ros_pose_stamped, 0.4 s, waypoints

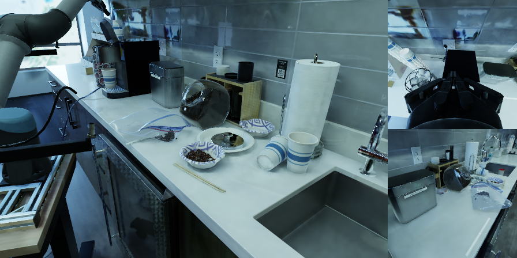R 276 807 480, 63 33 -71, 46 -89 -1, 1. Camera 391 -888 460, 22 89 -40, 97 -23 1
pose: {position: {x: 0.2757, y: 0.8074, z: 0.4803}, orientation: {x: -0.898, y: -0.217, z: -0.372, w: 0.093}}
gripper: {position: 0.0012}

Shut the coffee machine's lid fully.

pose: {position: {x: 0.2733, y: 0.8070, z: 0.4491}, orientation: {x: -0.898, y: -0.217, z: -0.372, w: 0.093}}
gripper: {position: 0.0003}
